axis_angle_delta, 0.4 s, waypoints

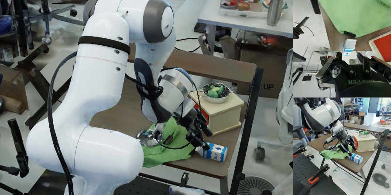R 570 -120 65, 15 -62 -77, 98 19 3, 66. Camera -612 -423 1129, 74 33 -59, 41 -91 0

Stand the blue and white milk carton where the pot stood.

position: 0.5 -1.2 -4.5; rotation: -0.42 0.66 -0.62 2.5; gripper: 6.6
